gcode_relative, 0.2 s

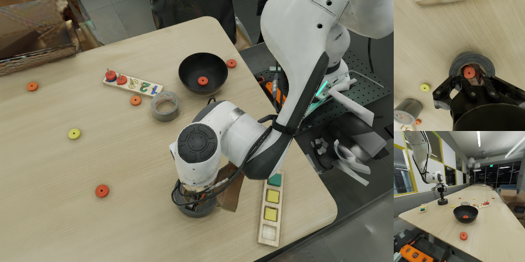R 552 253 37, -3 -1 -100, 64 77 -2, 36. Camera 627 436 795, -17 -43 -89, -93 38 0

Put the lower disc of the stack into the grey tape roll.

G91 G1 X0.1 Y0.2 Z0.1 A0.0 B-0.3 C0.1 S50.7
